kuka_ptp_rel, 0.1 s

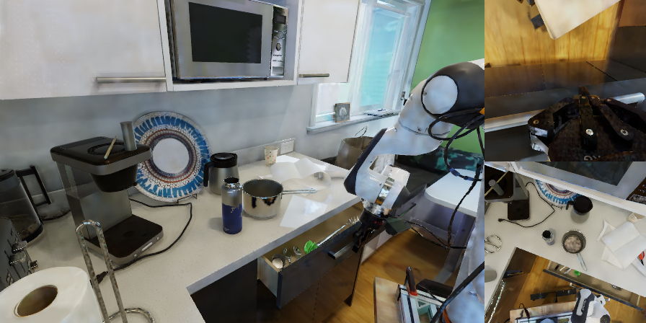R joints -16 8 -39 -154 49 150 -73, 232 -307 -87, 22 17 -96, 45 86 25, 0. Camera 288 537 551, 43 -83 -36, -89 -46 0

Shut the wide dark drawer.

PTP_REL {A1 -0.84, A2 1.20, A3 1.51, A4 1.57, A5 4.15, A6 -0.05, A7 -2.63}
GRIP(0.0)
